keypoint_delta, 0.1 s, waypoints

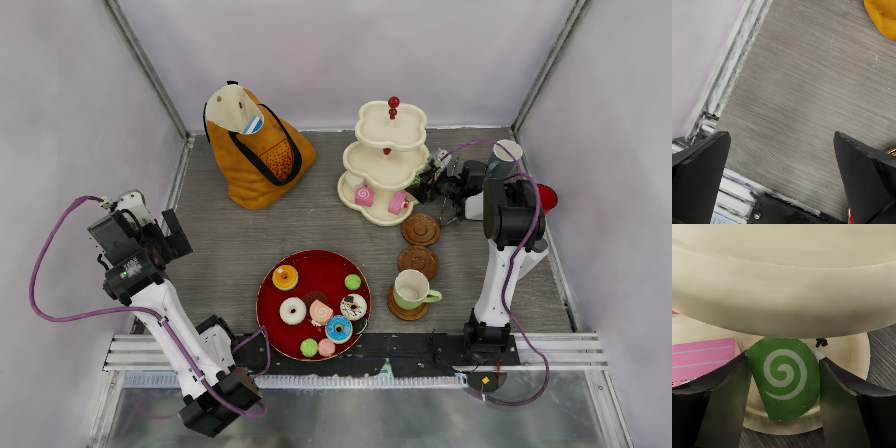R 199 915 671, -77 21 60, 61 -2 79, 48. L -421 719 366, -32 64 70, 91 1 42, 86. Camera 963, -4 86 50, 100 4 0

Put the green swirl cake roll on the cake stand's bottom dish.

R497498502486502481514503519 L499500500505500501497501498
